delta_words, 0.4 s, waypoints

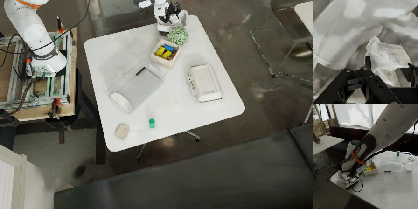R 87 1120 1153, 37 91 18, 81 -41 42, 50. Camera 1200, -2 89 45, 100 2 0

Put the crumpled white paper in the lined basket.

R left 2 up 2 away 4 tipaway 0 close 39
